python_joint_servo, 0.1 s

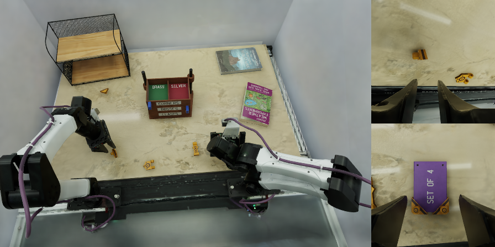R joints 59 45 18 -34 43 50, 166 -214 57, 75 -5 -65, -6 -100 2, 79. L joints -1 75 45 -53 11 -24, 187 252 74, 10 -20 -98, 36 -91 22, 31. Camera -166 -35 902, 47 -3 -88, -8 -100 -1
right.servo_j([1.031, 0.784, 0.320, -0.601, 0.746, 0.879])
right.gripper.move(0.079)
left.servo_j([-0.023, 1.309, 0.786, -0.930, 0.191, -0.423])
left.gripper.move(0.031)

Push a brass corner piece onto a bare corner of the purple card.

left.servo_j([0.006, 1.243, 0.700, -0.830, 0.259, -0.165])
left.gripper.move(0.030)
